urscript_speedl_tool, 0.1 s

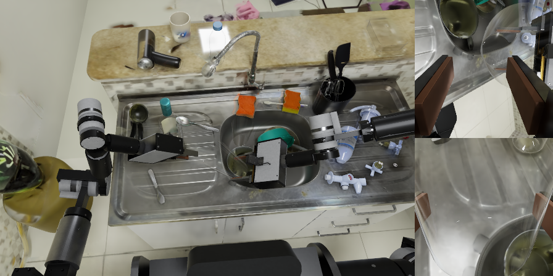R 78 867 370, -76 63 14, 17 -2 99, 69. L -69 775 375, 71 68 19, 70 -70 -12, 36. Camera 1108, -2 87 49, 100 2 0

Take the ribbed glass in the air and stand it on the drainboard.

speedl(in_tool([0.000, 0.000, 0.000, 0.00, 0.00, 0.00]), a=5) # right
rq_move(157) # right
speedl(in_tool([0.002, -0.005, 0.002, 0.00, 0.00, 0.00]), a=5) # left
rq_move(138) # left
